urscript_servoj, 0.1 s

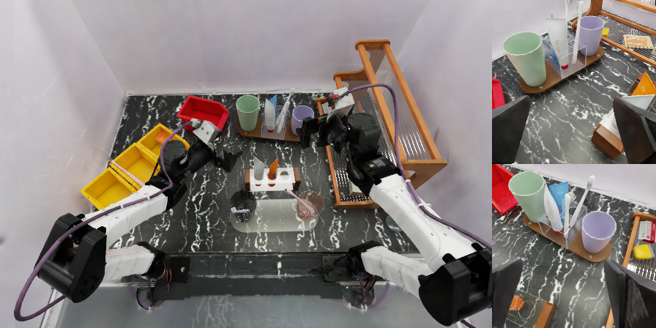R joints 19 63 49 1 -4 0, 359 -174 261, 90 37 -23, 38 -93 -1, 90. L joints -27 72 33 36 18 1, 330 74 216, 70 -71 -4, -72 -70 0, 90. Camera -123 11 849, 51 2 -86, 0 -100 -2
servoj([0.3230, 1.1045, 0.8509, 0.0252, -0.0699, -0.0017]) # right
rq_move(2) # right
servoj([-0.4703, 1.2582, 0.5809, 0.6330, 0.3213, 0.0134]) # left
rq_move(2) # left

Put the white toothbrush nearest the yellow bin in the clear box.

servoj([0.3297, 1.1076, 0.8518, 0.0028, -0.0631, 0.0003]) # right
rq_move(0) # right
rq_move(0) # left
